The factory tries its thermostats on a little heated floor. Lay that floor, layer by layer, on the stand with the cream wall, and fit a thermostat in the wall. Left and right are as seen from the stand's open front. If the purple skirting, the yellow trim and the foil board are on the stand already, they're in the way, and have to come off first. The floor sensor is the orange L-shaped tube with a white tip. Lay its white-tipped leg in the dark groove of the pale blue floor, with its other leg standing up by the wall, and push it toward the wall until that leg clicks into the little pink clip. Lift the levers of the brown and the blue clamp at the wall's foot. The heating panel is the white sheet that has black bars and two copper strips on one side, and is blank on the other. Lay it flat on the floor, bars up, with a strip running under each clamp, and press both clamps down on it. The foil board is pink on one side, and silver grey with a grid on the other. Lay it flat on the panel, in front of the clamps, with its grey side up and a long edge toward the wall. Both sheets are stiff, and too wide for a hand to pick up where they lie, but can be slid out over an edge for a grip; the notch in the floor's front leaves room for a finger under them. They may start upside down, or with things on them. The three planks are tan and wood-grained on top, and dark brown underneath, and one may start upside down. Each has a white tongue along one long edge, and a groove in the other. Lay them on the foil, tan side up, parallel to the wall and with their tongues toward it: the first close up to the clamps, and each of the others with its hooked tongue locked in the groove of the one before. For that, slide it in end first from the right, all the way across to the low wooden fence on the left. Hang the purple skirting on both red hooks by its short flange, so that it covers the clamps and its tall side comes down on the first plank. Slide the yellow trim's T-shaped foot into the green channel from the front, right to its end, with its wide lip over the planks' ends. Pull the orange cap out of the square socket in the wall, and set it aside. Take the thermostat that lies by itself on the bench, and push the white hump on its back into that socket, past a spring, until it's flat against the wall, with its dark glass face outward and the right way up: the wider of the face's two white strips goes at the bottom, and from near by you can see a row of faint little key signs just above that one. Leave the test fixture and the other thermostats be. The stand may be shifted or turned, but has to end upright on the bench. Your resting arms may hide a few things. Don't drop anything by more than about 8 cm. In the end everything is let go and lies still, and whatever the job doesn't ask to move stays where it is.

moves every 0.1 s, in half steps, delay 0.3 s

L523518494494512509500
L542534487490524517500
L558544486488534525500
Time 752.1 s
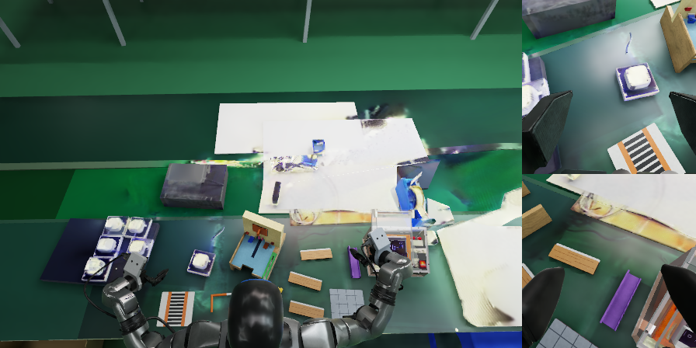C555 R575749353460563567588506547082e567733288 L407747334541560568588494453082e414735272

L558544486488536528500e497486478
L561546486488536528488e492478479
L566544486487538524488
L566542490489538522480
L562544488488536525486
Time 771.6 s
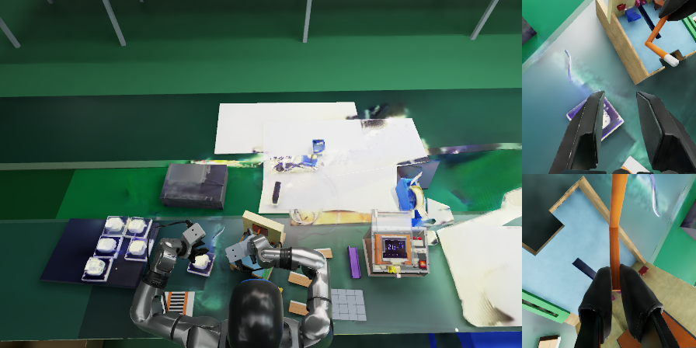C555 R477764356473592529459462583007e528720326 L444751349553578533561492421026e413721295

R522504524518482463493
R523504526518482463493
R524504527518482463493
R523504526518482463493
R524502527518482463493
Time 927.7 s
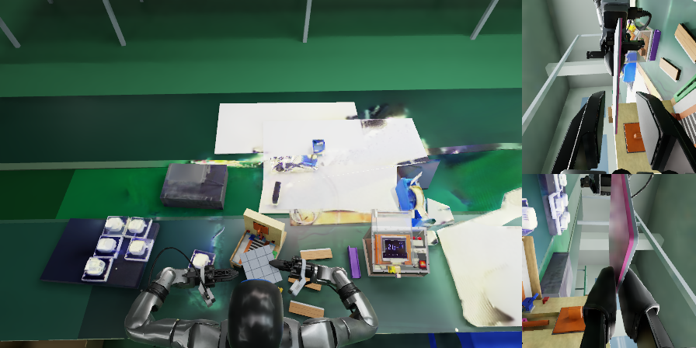C555 R496742334402491517508400495003e564738290 L473742325599509511491600503025e411721287

L518500505502502499500
L530500508
L536500509503502498500
L529502507
L525502504
L523502501
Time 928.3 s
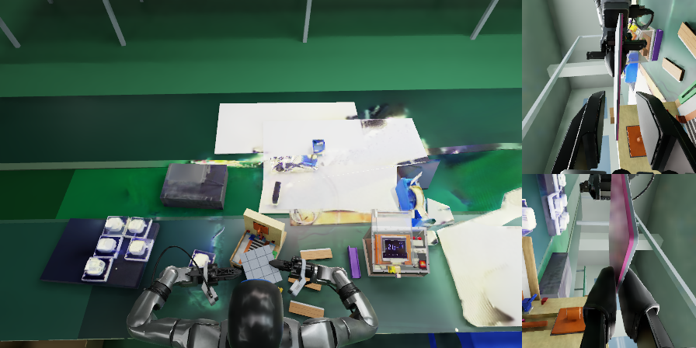C555 R496742334402491517508400494003e564738290 L476742326599508511491599504025e411723289

L522500499
L520500501
L521500502
L518500502
L513500501
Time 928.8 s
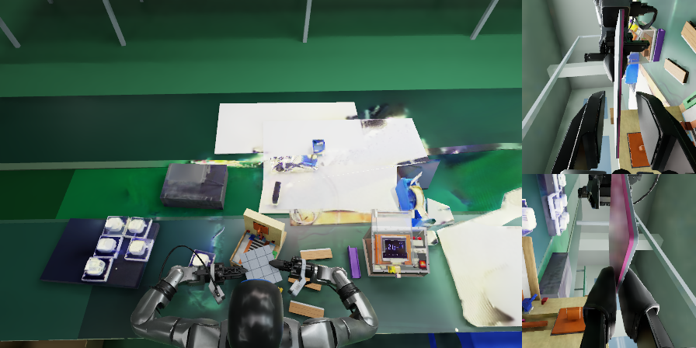C555 R496742334402491517508400494003e564738290 L481742327599509511491599505025e413726290

L507500500
L506498498502502499474
L504498499502502499474
L503498498502502499488
L503500498
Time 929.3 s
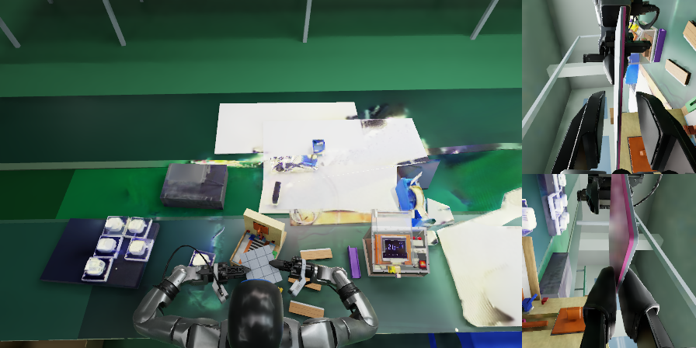C555 R496742334402491517508400495003e564738290 L483743327599509511491599505019e413727291

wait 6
R498500501500500500520
R498500501500500500520
R498502501500500500514
hold
hold
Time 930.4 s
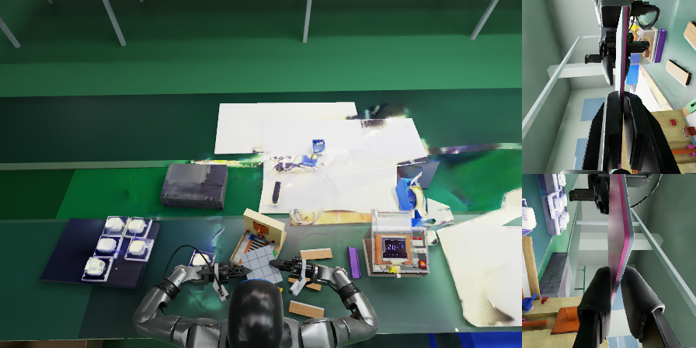C555 R496742334402491517508400495014e564738290 L483743327599508510491599505003e413727292

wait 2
R519504496
R541506493
R556506490
R560504492
R548508496487506502500
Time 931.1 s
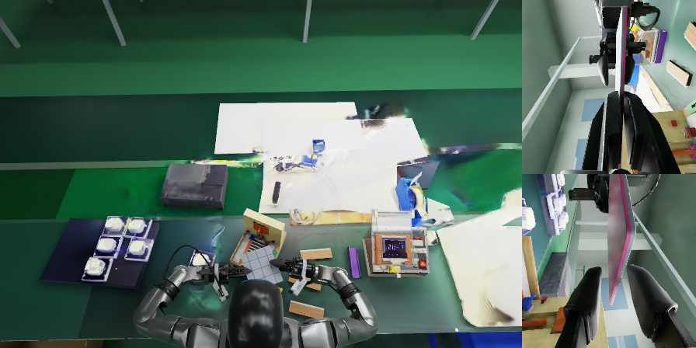C555 R498742334402491517509401495022e564738290 L484743327599508510491599505003e413727292

R538514502473510507500
R531514505462514512500
R531518505458514513500
R529520504455514512500
R531520505458514513500
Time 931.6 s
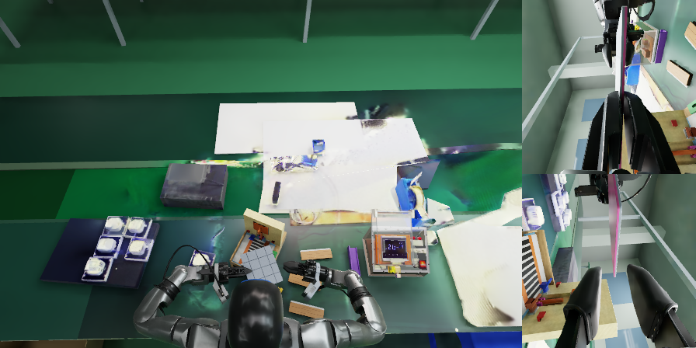C555 R508744333403490521511401503022e567734287 L484743327599508510491599505003e413727292

R531520505458514513500
R529520504456514511500
R529520504455514512500
R529522504455514512500
R532522504456514514500
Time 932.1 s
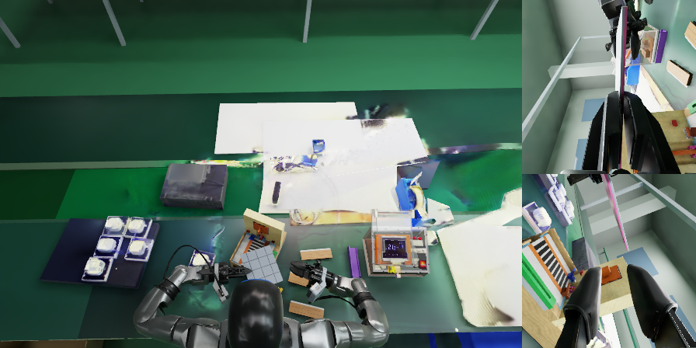C555 R514749334407490534522408532022e568732285 L484742327599508510491599505003e413727292

R531524503455514512500
R531522503455514512500
R531522503456514511500
R532522504458514513500
R532524504458514513500
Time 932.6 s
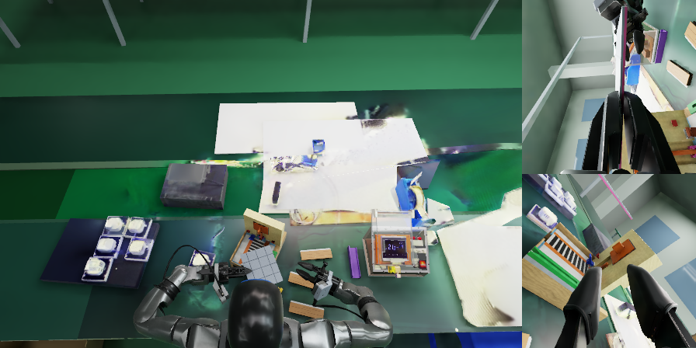C555 R520753335411495546534425557022e569729284 L484742327599508510491599505003e413727292

R534524503455516512500
R533524501454516511500
R532524500455514512500
R533526501456514511500
R536528502456516511500
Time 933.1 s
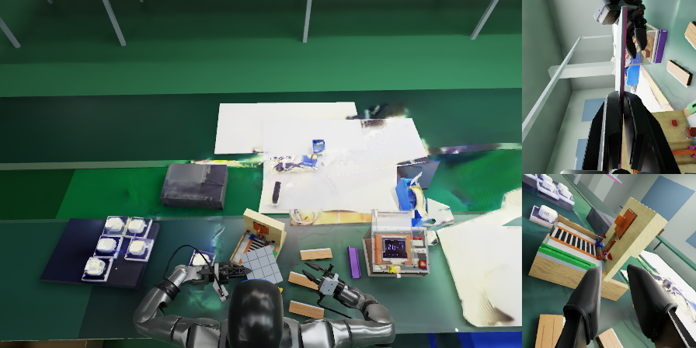C555 R526757336417502555547450573022e570725285 L484742327599508510491599505003e413727292

R534528500455516509500
R533528501454514511500
R533526501454514511500
R524520500470510506500
R515512497484506501500
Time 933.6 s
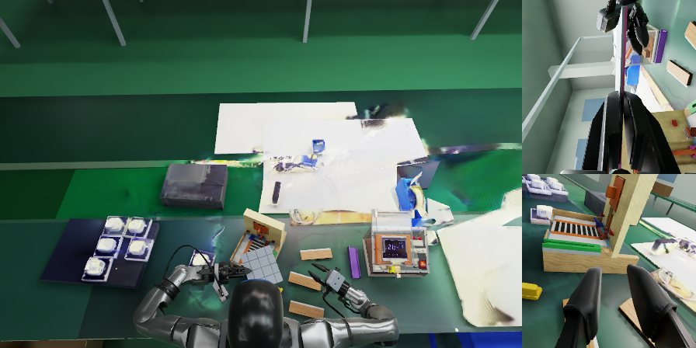C555 R532762337422513561558479579022e571722285 L484742327599508510491599505003e413727292

R507508495
R504506492
R505506494
R505506494
R504506495
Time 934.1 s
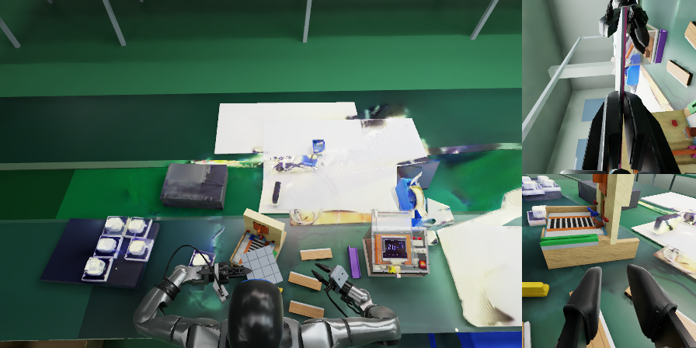C555 R535764338424519563563494578022e571720285 L484742327599508510491599505003e413727292

R504504495
R503504498 L496522508499486498498
L493542515498470497498
L491556521498458497498
L492552523501458494498
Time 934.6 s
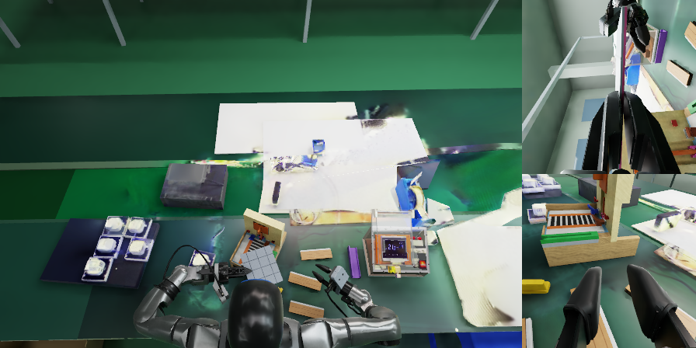C555 R536764337425520563563495578022e571719285 L483743327599508511491600505003e413728291

L491552526502456496498
L490554524502456496498
L489556522502456496498
L489558520500458497498
L492542510499474498498
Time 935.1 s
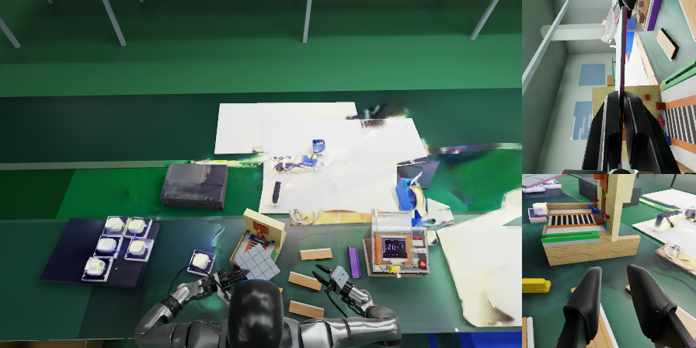C555 R536764337424520562563495578022e571719285 L481755331592506540494600500003e414734283

L495538506497476500498
L496538505497476500498
L496542505496476498498
L498530501497486500498
L500526497497488500498
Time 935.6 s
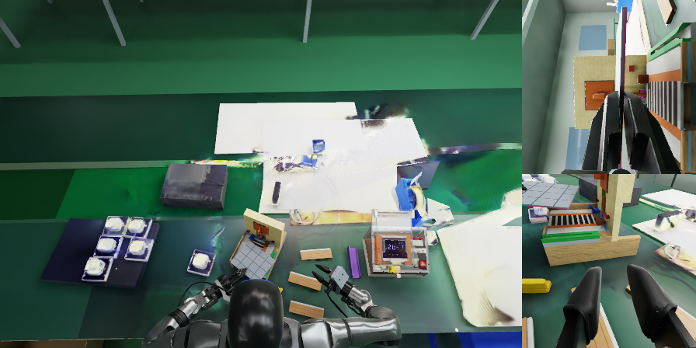C555 R536765337424520562563495578022e571719285 L478764336578503562497600499003e418742277

L503524493497488500498
L504524495499488498498
L504522495499490498498
L504522495497490500498
L503522493496490498498
